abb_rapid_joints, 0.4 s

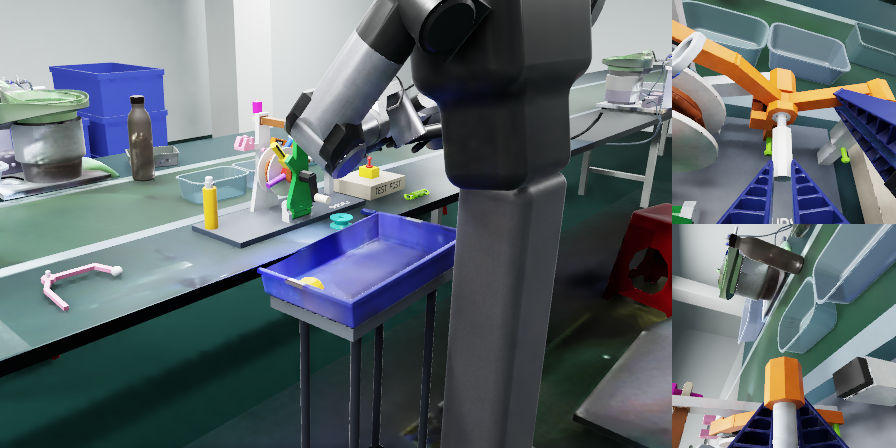R joints -30 -52 55 -103 57 20 88, 494 -88 150, 85 48 -21, 1 -41 -91, 14. L joints -42 18 -67 -106 -23 84 -5, 436 -37 130, 88 -10 -46, 3 -96 26, 15. Camera -569 1004 473, 64 -69 -33, -73 -68 1
T_ROB_R: MoveAbsJ [-29.5,-52.4,54.8,-102.5,57.1,20.2,88.4], vmax, fine, tool0;
T_ROB_R: g_MoveTo 14.0;
T_ROB_L: MoveAbsJ [-42.3,17.8,-67.2,-105.7,-23.3,83.9,-4.9], vmax, fine, tool0;
T_ROB_L: g_MoveTo 14.6;

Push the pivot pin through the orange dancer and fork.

T_ROB_R: g_MoveTo 0.0;
T_ROB_L: MoveAbsJ [-42.7,17.9,-66.8,-105.0,-22.9,83.2,-4.8], vmax, fine, tool0;
T_ROB_L: g_MoveTo 0.0;
